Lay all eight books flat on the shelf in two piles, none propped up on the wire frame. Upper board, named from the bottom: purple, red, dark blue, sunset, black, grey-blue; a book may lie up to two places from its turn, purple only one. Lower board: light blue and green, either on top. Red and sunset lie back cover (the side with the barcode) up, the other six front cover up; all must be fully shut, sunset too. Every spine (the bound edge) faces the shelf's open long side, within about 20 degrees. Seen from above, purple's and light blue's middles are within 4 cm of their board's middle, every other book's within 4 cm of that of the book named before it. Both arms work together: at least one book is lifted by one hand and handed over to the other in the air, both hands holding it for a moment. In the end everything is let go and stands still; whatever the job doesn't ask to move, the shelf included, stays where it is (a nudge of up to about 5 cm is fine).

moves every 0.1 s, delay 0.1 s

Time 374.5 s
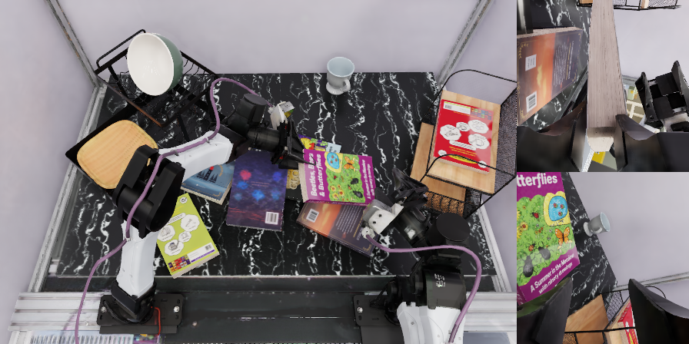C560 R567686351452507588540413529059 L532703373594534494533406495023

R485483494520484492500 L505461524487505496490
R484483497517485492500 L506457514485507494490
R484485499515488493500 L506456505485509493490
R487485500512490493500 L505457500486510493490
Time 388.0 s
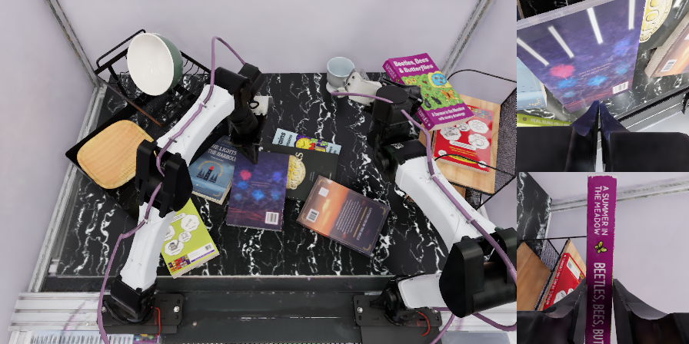C560 R585667398537518591531405506024 L497714381531595495590469471000

R524504489495527498490 L456540513503501526500
R525503492495530497490 L463539510501501522500
R526504493494532497490 L469536506499501518500
R528505494494533496490 L478529504498501514500
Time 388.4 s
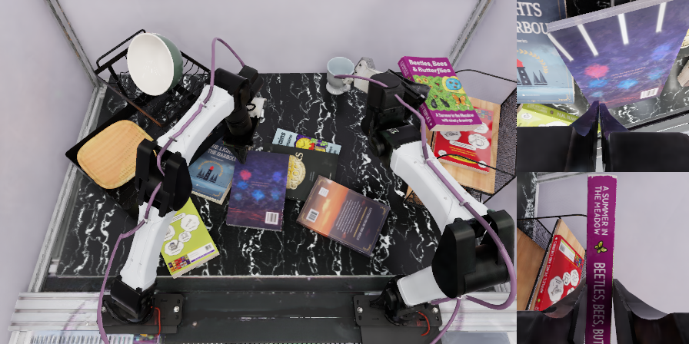C560 R591667399557520579531405502024 L488718384515599501594486468000

R530506494494535496490 L483526502498501512500
R533510494495535494490 L485525501497500511500
R538512493495536493490 L486525500497500510500
R541520489494533492490 L488524499496500509500
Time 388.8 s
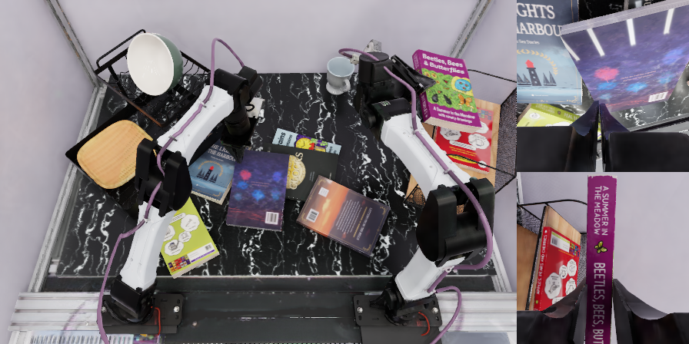C560 R596667403573521565531405496024 L486718385512599503594490467000

R542524487494530492490 L490517499497500507500
R539528480495522492490 L495507500499500504500
R535528476495516493490 L498499500
R530526474496511494490 L500495500
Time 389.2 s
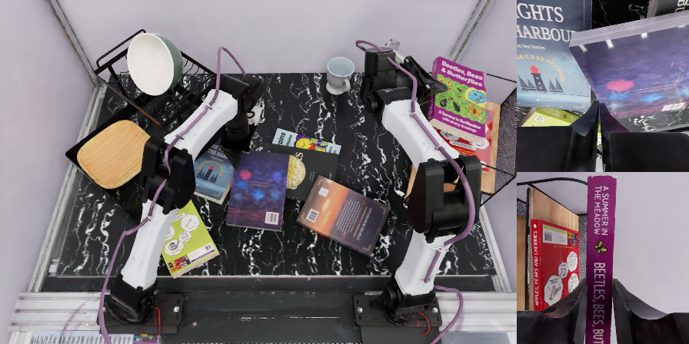C560 R608675405587520545527404490024 L483726385504600499594496467000

R525524475496508494490 L501495500
R518513478497507495490 L501495500
R515507481498505496490 L501495500
R512503483499505497490 L501496500
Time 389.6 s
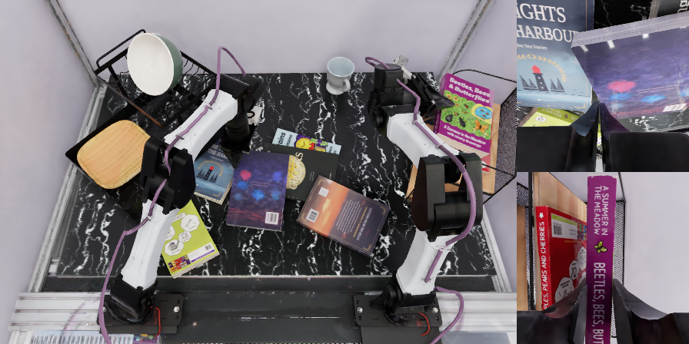C560 R615685402589519541525403491024 L483726385503600499594497467000

R510504482498504497490 L501496500
R510506482496504497490 L501496500
R508505483496504497490 L501496500
R508504484496503498490 L501496500
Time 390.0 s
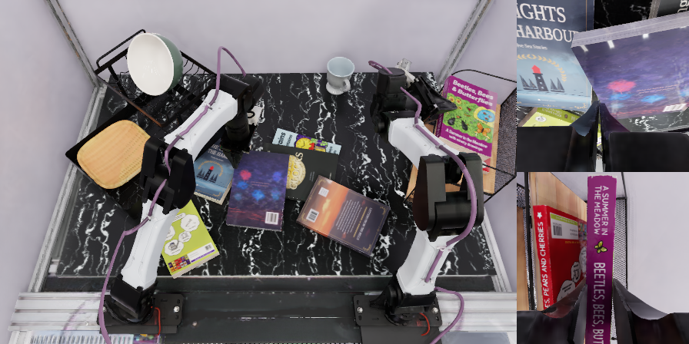C560 R617687401590517540523403489024 L483726385503600499594497467000

R507505484496503498490 L501496500
R507508484495503498490 L501496500
R508509484495503498490 L501496500
R507507484495503499490 L501496501
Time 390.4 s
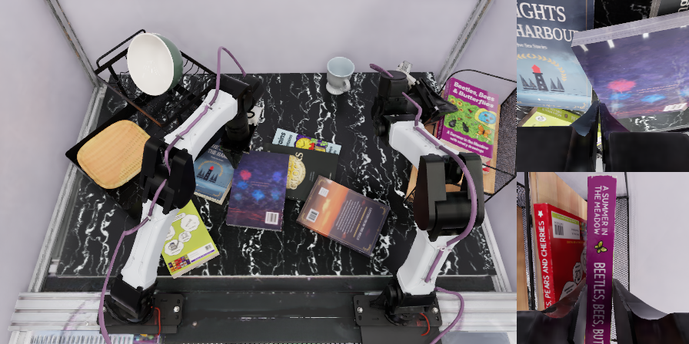C560 R618688401590516540522403489024 L483726385503600499594497467000

R506506485496503499490 L501496501
R505505485496503500490 L501496501
R504505486496503500490 L501497501
R504505486496503500490 L500498500
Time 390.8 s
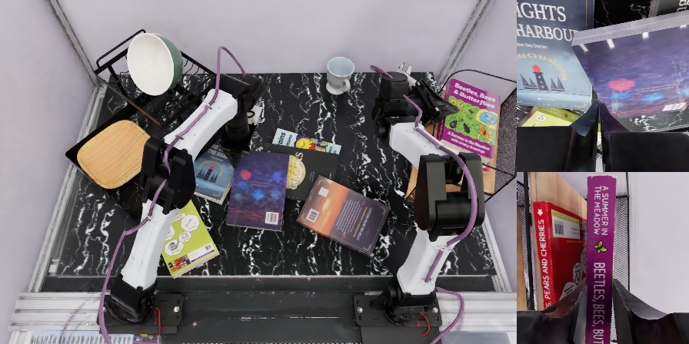C560 R618688401590516540522403489024 L483725385503600499594497467000

R504505486496503500490
R504505486496503500490
R503504489497503500490
R502502492498502499490
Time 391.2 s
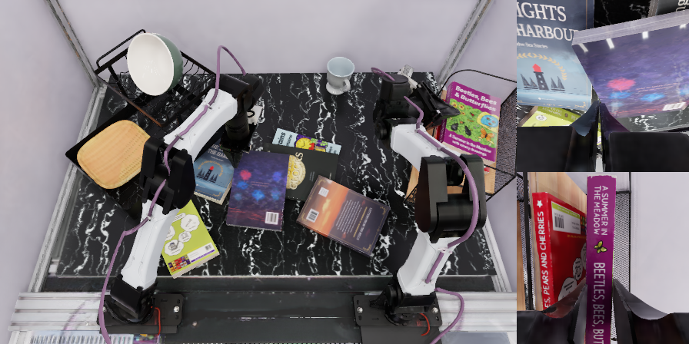C560 R619689399591517539522403491024 L483725385503600500594497467000

R500501496
R500500497
L500502500
L500502500
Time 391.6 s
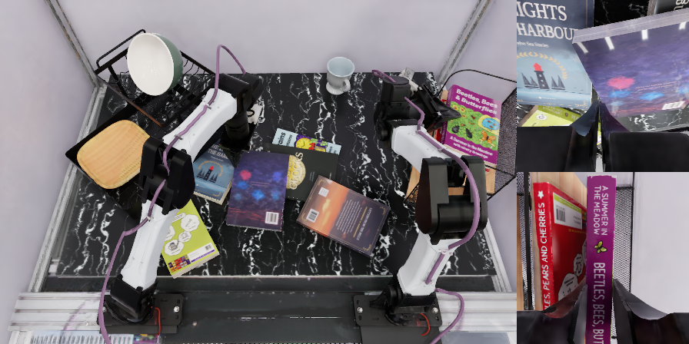C560 R619690397591518538522403493024 L483724385504600500594497467000

R500500499501502501519 L500509500501499502500
R500500499502502502519 L500516500502498504500
R500500499502501503520 L499515500502498504500
R500499501501500504500 L501510501502499503500
R500497503501499504500 L501504503502499502500
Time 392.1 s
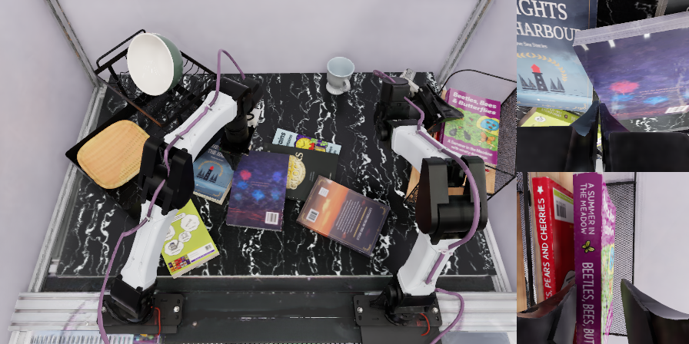C560 R619691396591518537523403491043 L482727384502600499595498468000

R501495504502499505500 L501502502
R501494505502499506500 L501502501
R501494505502498506500 L501502501
R501494506503497507505 L501502501
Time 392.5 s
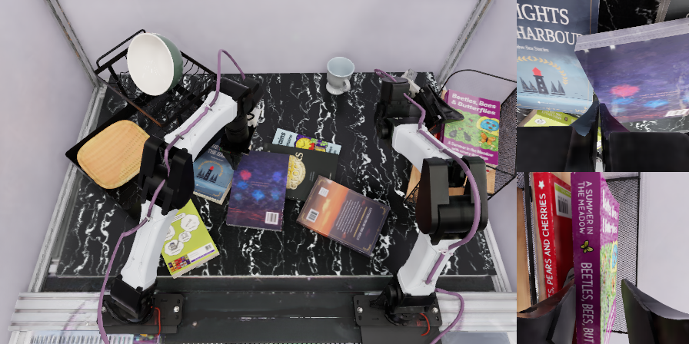C560 R619691395591520535525404490044 L482727385502600501595499469000

R501495506503497508505 L502502500
R501496508503496509505 L502502500
R500496509503496509500 L502502500
R500497508503496510500 L502502500
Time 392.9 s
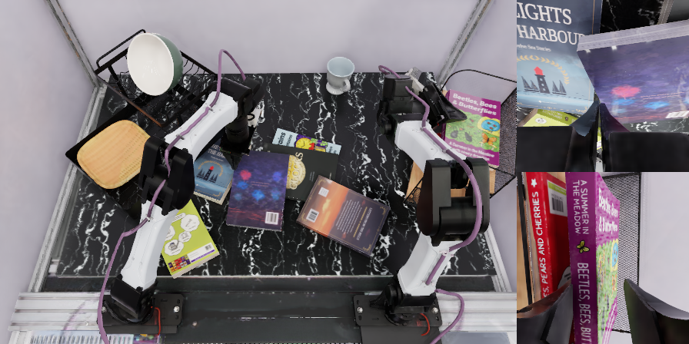C560 R620690395591523534529405487049 L482727385500600501595500469000

R499497508503496510500 L501502500
R499496509504495511500
R499496508504495511500
R499496508504495512500
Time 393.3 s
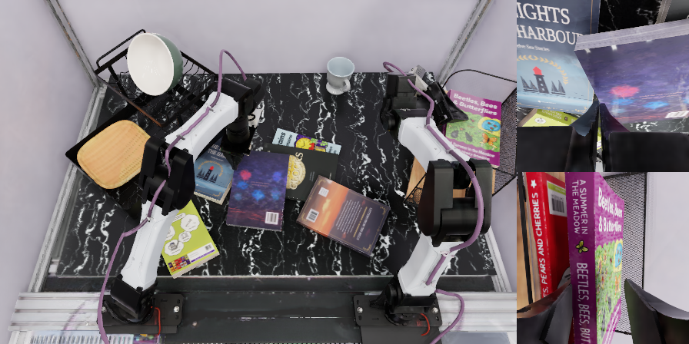C560 R621691395589528535535407485050 L483727385500600501595500469000

R499496508504496512500
R499496509504496512500
R498497508504496512500
R493498509504495512500
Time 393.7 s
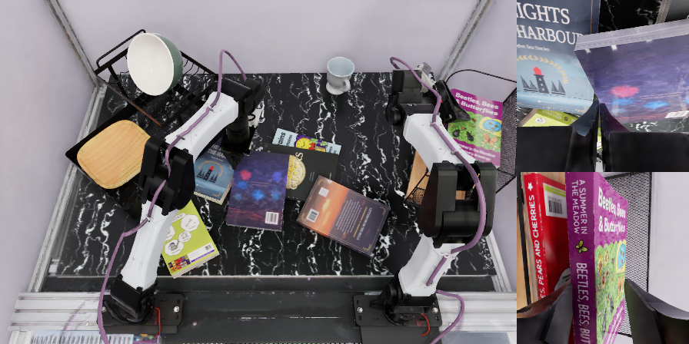C560 R622690395587534536542411482050 L483727385500600501595500469000

R488497511504495511500
R478496514503495509500
R469495518503495507500
R458496522502495506500
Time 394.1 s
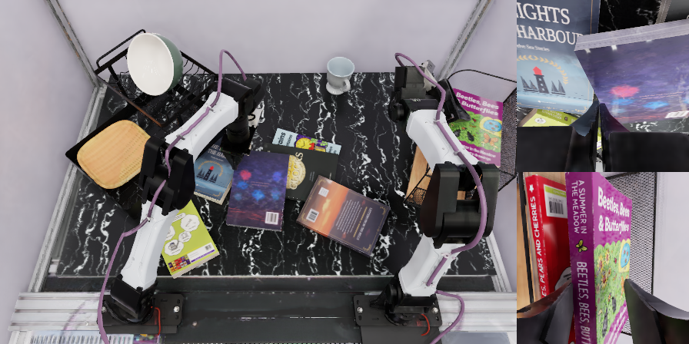C560 R621689395585538537547414479050 L483727385500600502595500469000

R449499525500495505500
R460506519497497503500
R462516510496497507500
R463522501497496512500
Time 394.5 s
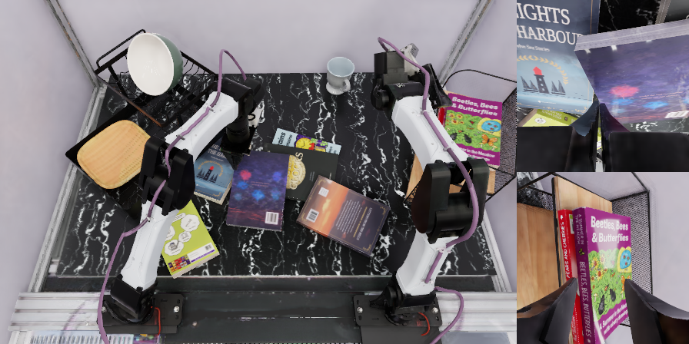C560 R608684402582537543551418474050 L483727385501600502595500469000

R459522496500494518505
R454523496504491524505
R453524492505490528500
R454522487506489531500
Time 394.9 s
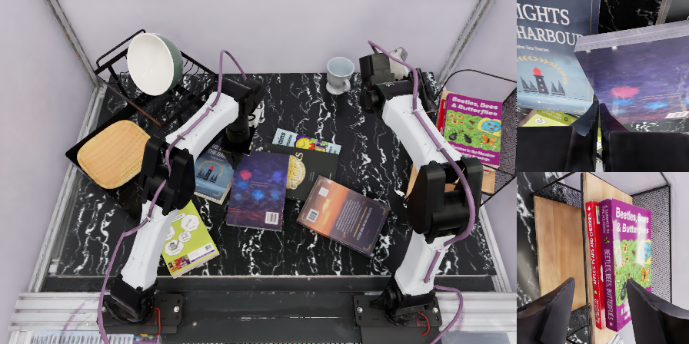C560 R600687401578543545558423473054 L483728385500600501595500469000

R453523484506489532500
R450527484505489533500
R447531485504489533500
R445533486503488533500
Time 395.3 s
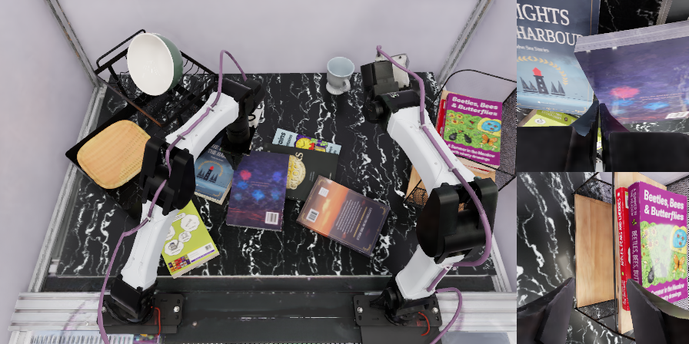C560 R590689395561555556578446468055 L483728385500600501595500469000

R443533486504488534500
R442531487504489534500
R440528488505489535500
R438527489505489535500
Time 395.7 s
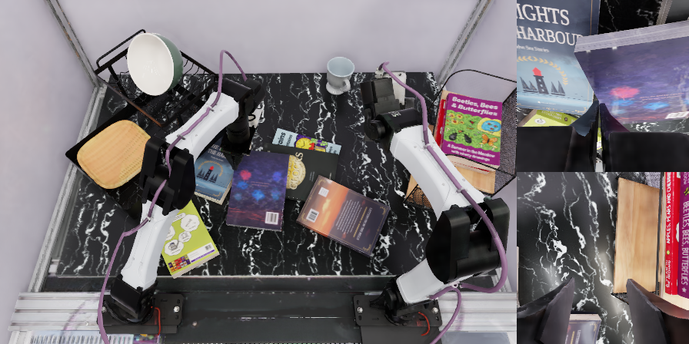C560 R580695389542565564591470470055 L483728385500600501595500469000

R437528488505489535505
R435528488505489535505
R447520493503490527500
R446517493503489527500
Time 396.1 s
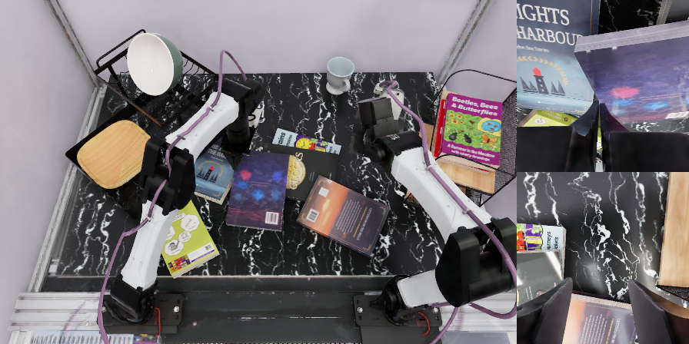C560 R567702384521568570596498473059 L483728385500600501595500469000

R445515492503489528500
R451515491502489523500
R448512487501489525500
R444508486502488526500
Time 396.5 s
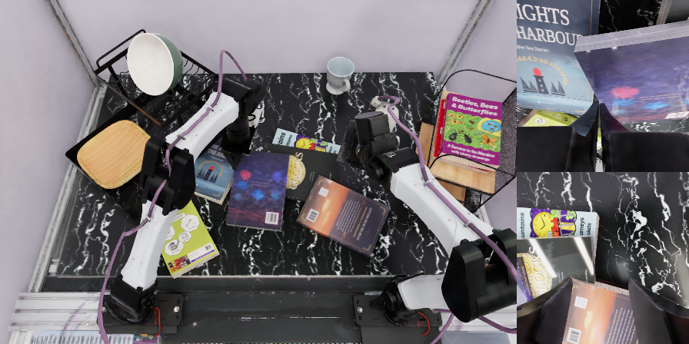C560 R558706381505567574596518477059 L483728385500600501595500469000

R450508486501489523500
R447509484501488525505
R444508484501488527505
R452508487500488523500
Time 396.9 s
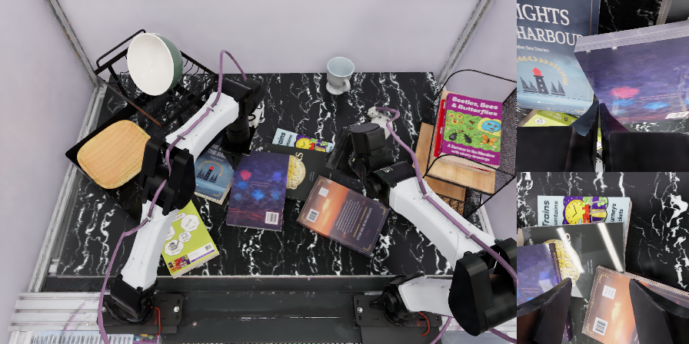C560 R548708377490563577591536482062 L483728385500600501595500469000

R451509487501488524500
R452507490502489524500
R457507491502489521500
R459507491502489520500
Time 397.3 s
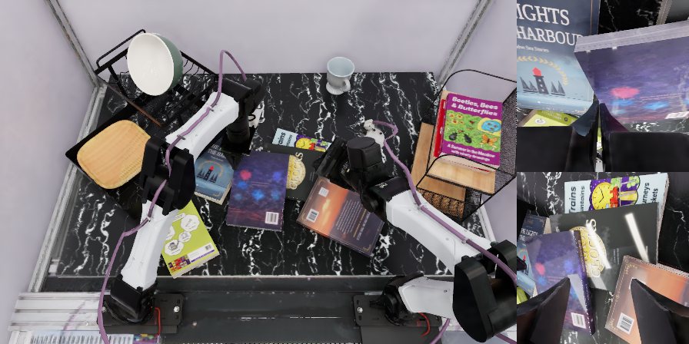C560 R540711374478559578585551486064 L483728385500600501595500469000

R463505494503490520500
R467507493502490517500
R469509492501490516500
R471508493501490514500
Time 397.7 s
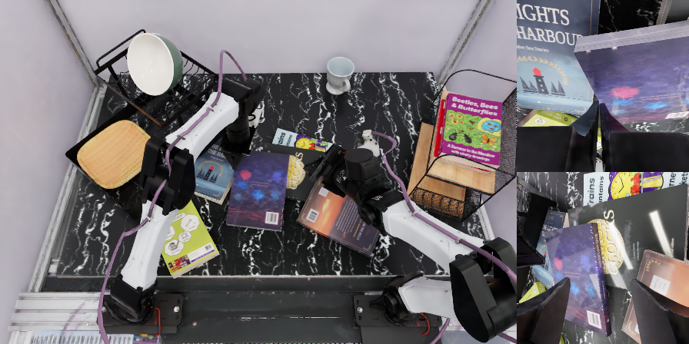C560 R534713373467551580575565490064 L483728385500600501595500469000

R472511492500490513500
R475511491499490510500
R476511490500490510500
R477510489500490510500
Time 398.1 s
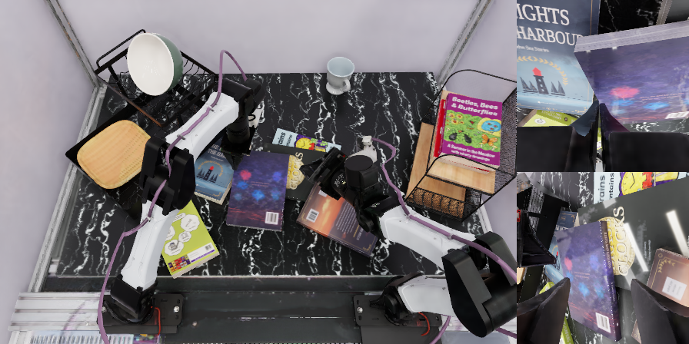C560 R531714373463545581569572492064 L483728385500600501595500469000

R477513488500490510500
R478512488499490509500
R480508490499490507500
R481505491499490505500
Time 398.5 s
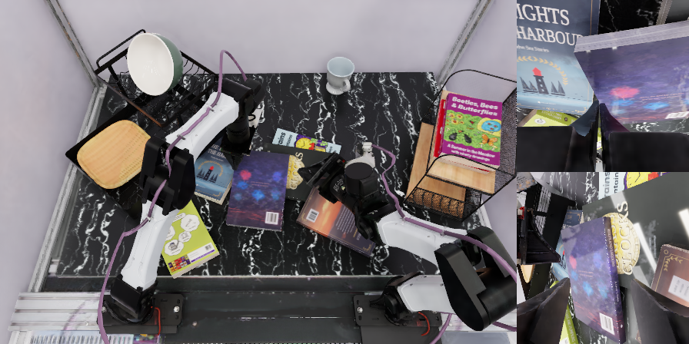C560 R530717372460541582564577493064 L483728385500600501595500469000

R483505491499490503500
R484508490498490502500
R484511489497490501500
R486511489496491501500
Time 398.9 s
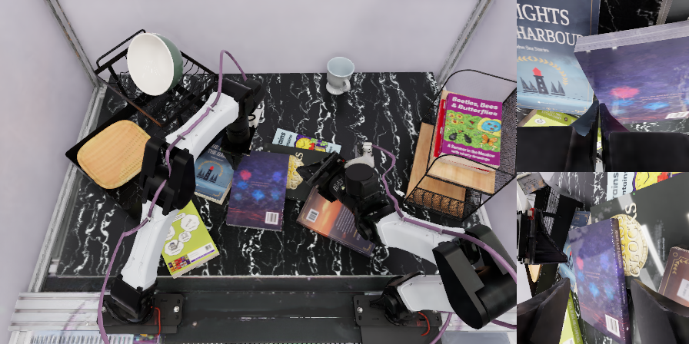C560 R529715373458537583561579495064 L483728385500600501595500469000

R490507491497492500500
R494501495499495501500
R497500498
hold
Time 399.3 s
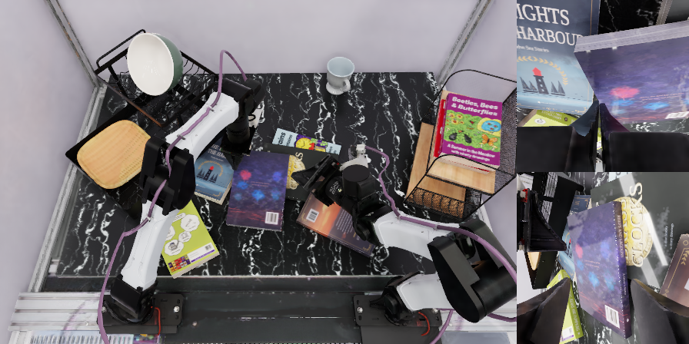C560 R525718370451539578560580497064 L483728385500600501595500469000

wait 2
R502500501
R502500501
R502500501
R502500501
hold
R500503497501500503500 L500506500
R498506494502500507500 L500512501
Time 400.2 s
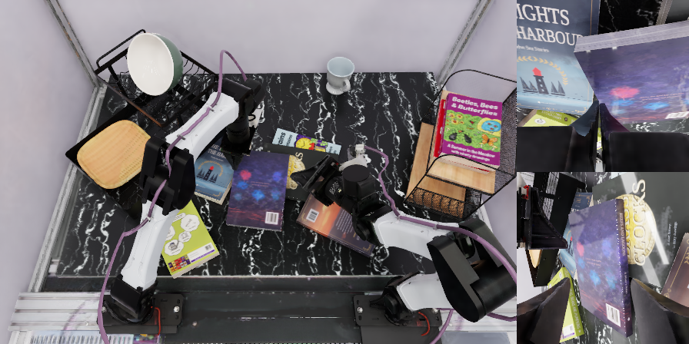C560 R525718370450539577560580498064 L483728385500600501595500469000

R496508491503499510500 L499515500
R494505491503499513500 L498518498
R492496493505498515500 L497517498
R490489494506498515500 L497515499
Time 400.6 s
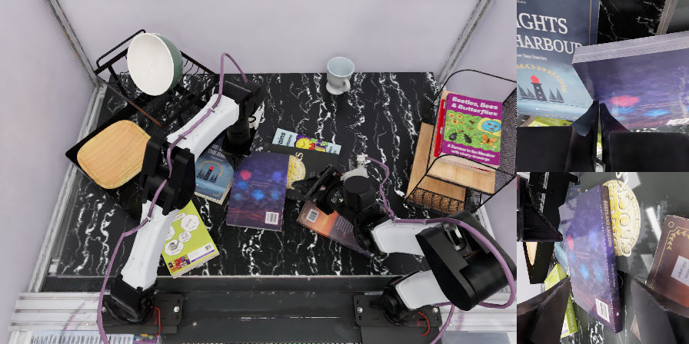C560 R526724366449538577557582497064 L483731386501600502595500469000

R490486496506498513500 L497513499
R489486498505498512500 L496513498
R487488499505497510500 L496513498
R486493499503497509500 L495514498
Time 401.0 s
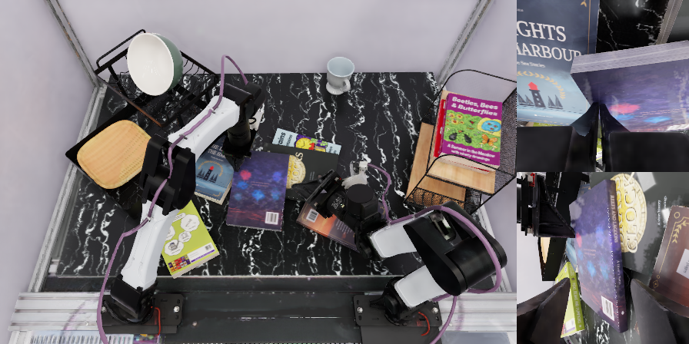C560 R524724365445530578549587501064 L483732386502600503595500469000

R487495498502497508500 L494514497
R490493498502497507500 L494513497
R493492498502498506500 L494512497
R494492498502498505500 L494511496
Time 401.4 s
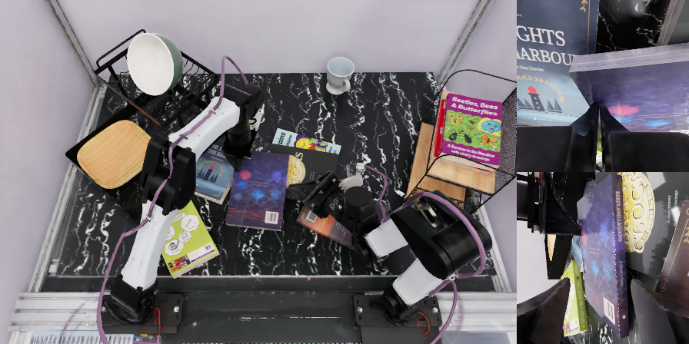C560 R522725365443527578545589503064 L484733387502600504595499469000

R495494498501499504500 L494510496
R495496498 L494510496
R496497497 L495509496
R497498498 L496508496
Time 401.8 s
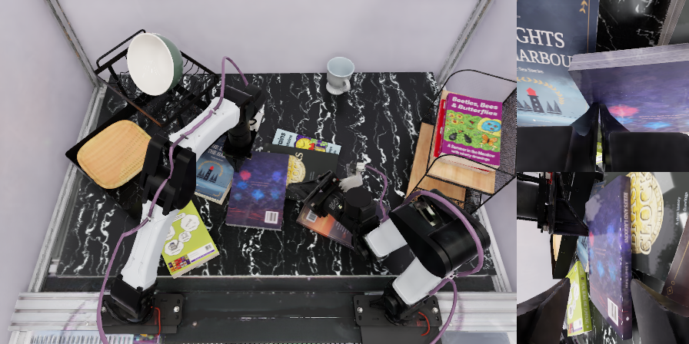C560 R522723365442524578543590505064 L484734387502600504595500469000

R498499499 L496506496
L496505497
L497504497
L497504498
